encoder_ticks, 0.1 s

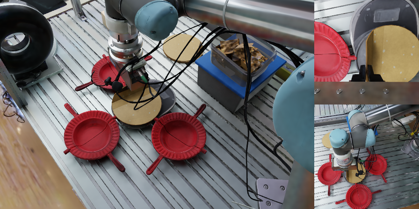R joints -1 -72 89 -107 -90 100, 604 104 81, 0 0 -100, -99 17 0, 3. Camera 141 399 729, 44 -39 -81, -65 -76 2
2040,1227,3066,829,1027,3183,3

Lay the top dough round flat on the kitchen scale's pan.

2037,1241,3067,815,1027,3180,0
